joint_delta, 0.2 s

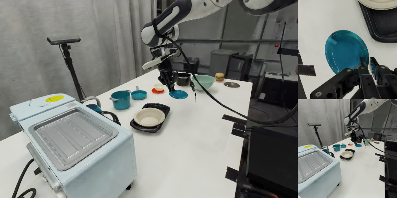R joints -2 43 -18 -77 10 95 81, 596 -168 133, -40 9 -91, 90 -19 -41, 13. Camera 291 499 452, 50 -73 -46, -83 -55 -3

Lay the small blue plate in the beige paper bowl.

R539536526568490476516487
